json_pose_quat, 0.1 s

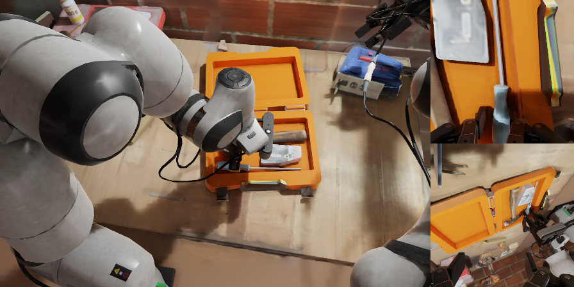R 651 -233 247, -38 72 -58, -90 -14 41, 79. L 365 72 36, -2 1 -100, -100 -3 2, 34. Camera -107 -6 915, 51 14 -85, 15 -99 -8
{"right": {"position": [0.651, -0.233, 0.247], "rotation": [0.125, -0.615, 0.643, 0.439], "gripper": 0.079}, "left": {"position": [0.365, 0.072, 0.036], "rotation": [0.003, 0.717, -0.697, -0.008], "gripper": 0.034}}

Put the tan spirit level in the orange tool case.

{"right": {"rotation": [0.126, -0.614, 0.643, 0.440], "gripper": 0.080}, "left": {"position": [0.372, 0.093, 0.099], "rotation": [0.003, 0.735, -0.678, -0.002], "gripper": 0.074}}
